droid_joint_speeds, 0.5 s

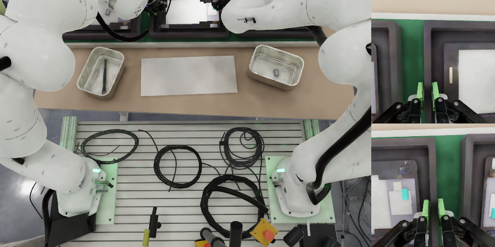R joints 7 18 17 -116 -23 148 42, 617 -151 61, 31 1 -95, 2 -100 0, 11. L joints -25 17 0 -116 16 149 -38, 611 141 58, 31 0 -95, 1 -100 0, 12. Camera -144 10 973, 31 0 -95, 0 -100 0

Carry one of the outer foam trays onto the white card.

[0.15, 0.00, 0.02, 0.18, -0.02, -0.18, 0.14, 0.71, 0.13, -0.20, 0.01, -0.11, -0.12, -0.08, 0.24, 0.71]
